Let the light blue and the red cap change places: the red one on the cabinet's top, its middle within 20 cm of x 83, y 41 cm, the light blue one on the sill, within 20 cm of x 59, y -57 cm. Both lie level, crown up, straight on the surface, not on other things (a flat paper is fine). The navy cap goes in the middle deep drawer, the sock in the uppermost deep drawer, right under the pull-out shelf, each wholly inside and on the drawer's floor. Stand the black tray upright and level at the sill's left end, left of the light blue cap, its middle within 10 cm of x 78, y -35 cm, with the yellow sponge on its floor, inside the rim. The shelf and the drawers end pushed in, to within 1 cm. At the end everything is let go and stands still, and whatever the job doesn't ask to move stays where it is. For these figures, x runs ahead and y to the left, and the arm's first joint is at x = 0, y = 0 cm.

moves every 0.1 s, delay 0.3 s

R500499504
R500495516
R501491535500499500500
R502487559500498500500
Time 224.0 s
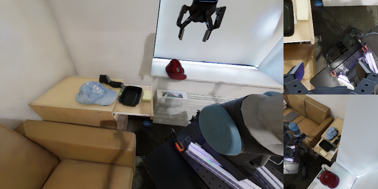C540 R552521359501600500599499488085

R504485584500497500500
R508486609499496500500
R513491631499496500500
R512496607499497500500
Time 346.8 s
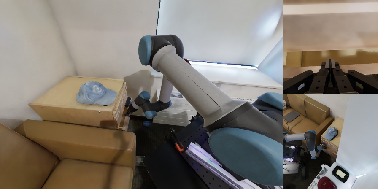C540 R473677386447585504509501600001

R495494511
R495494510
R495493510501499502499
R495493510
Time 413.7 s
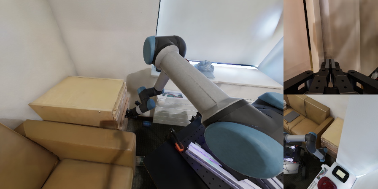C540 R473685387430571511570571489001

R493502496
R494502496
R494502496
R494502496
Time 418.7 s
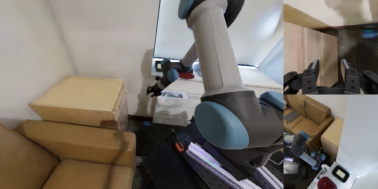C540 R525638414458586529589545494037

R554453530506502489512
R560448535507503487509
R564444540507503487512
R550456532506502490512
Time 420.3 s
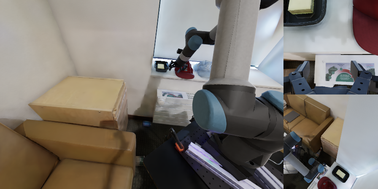C540 R577595450489589545599516493069

R552454547504501493505
R557451551504502492507
R544461540503501494507
R546460540503502494505
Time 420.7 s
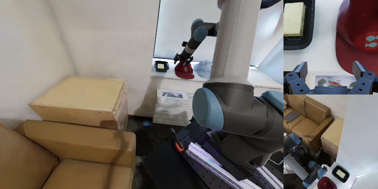C540 R588584461495588547599511492074

R547459542503502494507
R552455546503502493505
R542464537503501494500
R529475526502501496500
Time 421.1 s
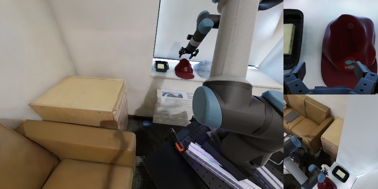C540 R600574472500586550599505491081

R517486514
R508493507
R504497503
R502499502
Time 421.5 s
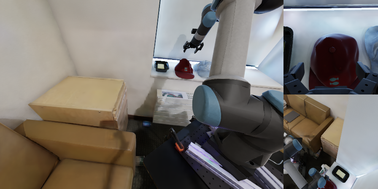C540 R610565481505585552599501490084

hold
hold
hold
hold
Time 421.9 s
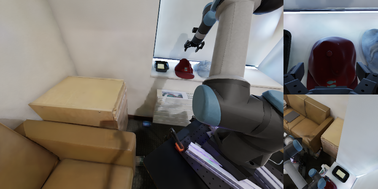C540 R612563482505585553599500489085

hold
R499506503500500500486
R500511506500500500486
R500515509500501500486
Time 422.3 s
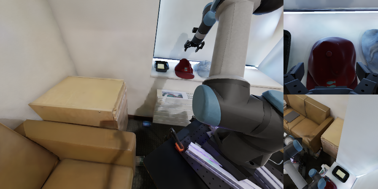C540 R612563483506585553599500489085

R500515510
R500517512500501500480
R500518513500501500486
R500519514500502500486
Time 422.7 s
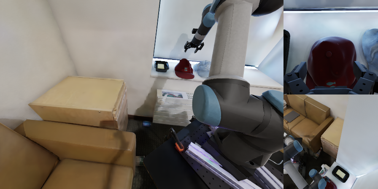C540 R612566483506585552599500489074

R500517513500502500486
R499517513501502500480
R499517513501501500485
R499516512501501500485
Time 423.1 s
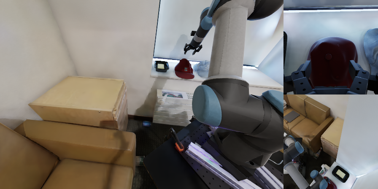C540 R613570486506585552599500488060

R499516511500501500485
R499514510500501500494
R499513509500501500493
R499512508500501500494
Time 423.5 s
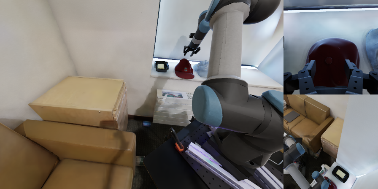C540 R613574489507585552599500487045

R499511507500500500494
R499510506
R499509505
R499508505
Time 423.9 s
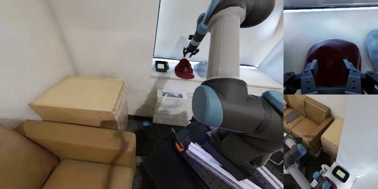C540 R613577491507585552599500486040

R499508505
R499507504
R499506504
R499506504
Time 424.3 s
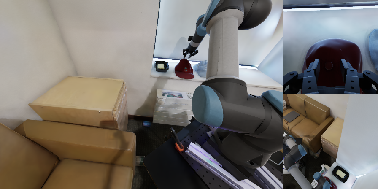C540 R613580492507585552599500486036

R498505504
R498504504
R498504503
R498504503
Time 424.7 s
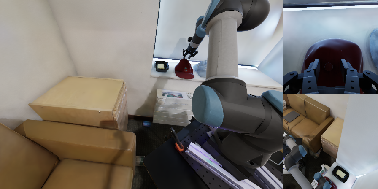C540 R613581493507585552599500486036

R499504503
R499503503
R499503503
R499503503
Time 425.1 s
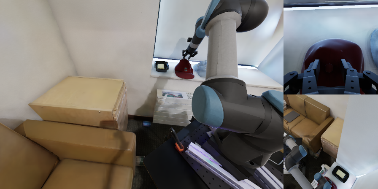C540 R613583493507585552599500486036

R499503503
R499504503
R498504503
R498503503
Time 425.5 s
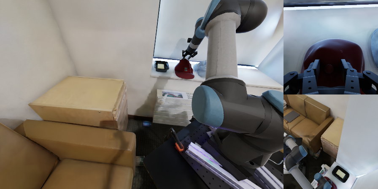C540 R613583494507585552599500486036

R498502502
R498501502
hold
hold
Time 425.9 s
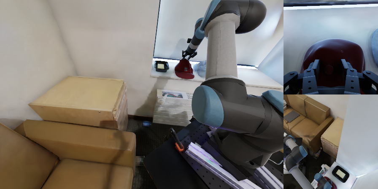C540 R613584494507585552599500486036

R499500501501501500464
R499500501501501500464
R500500500501501500464
hold
R500498499500500500474
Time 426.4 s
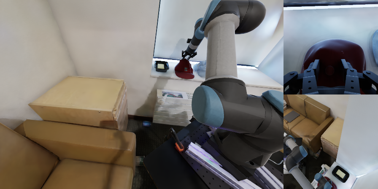C540 R613585495507585552599500486036

R500497499500500500482
R500497499500500500483
R500497499500500500483
R500497499500500500483
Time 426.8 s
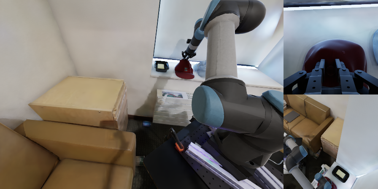C540 R613585495508585552599500485017

R500498499
R500498499
R500498499
R500497499
R500497499
R500497499
R500497499
R500497499
R500497499
R500497499
R500497499
R500497499
R500473495
R499449491
R495429482
R492414475500499500490
R493429478
R485433467500496500490
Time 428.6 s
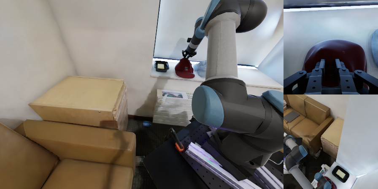C540 R613581494508585552599500485017

R478437457500493500490
R470438445500491500490
R474451454500492500490
R471452448500492500490
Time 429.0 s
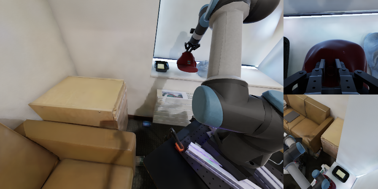C540 R611564488507585552599500486017

R468452444500491500490
R465448438500490500490
R471457450500492500490
R469455446500491500490
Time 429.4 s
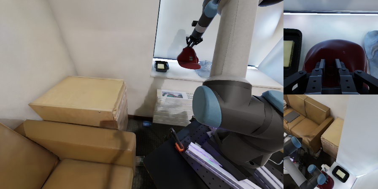C540 R605553478504585552600500492017

R467453443500491500490
R464449436500490500490
R471458449501492500490
R469456445501492500490
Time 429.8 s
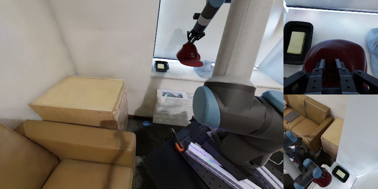C540 R597541464500585552600500500017

R468454442500491500490
R464450436500490500490
R471459448500492500490
R469457445500492500490
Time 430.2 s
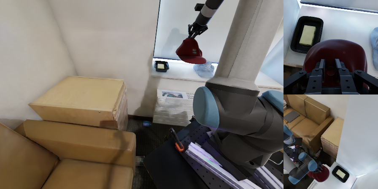C540 R590531450496585553600500507017

R467455442500491500490
R464450436500490500490
R471459448500492500490
R469457445500491500490
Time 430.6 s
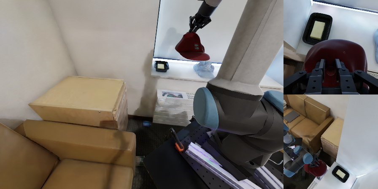C540 R582521437493585552599500514017

R467455442500491500490
R463450436500490500490
R470460448500492500490
R469457444500492500490
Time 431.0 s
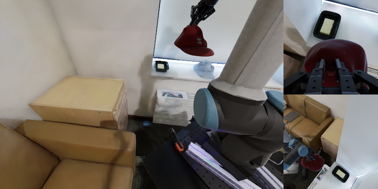C540 R576512425490585552598500520017

R468455442500491500490
R474464453500493500490
R481474465500495500490
R489484479500497500490
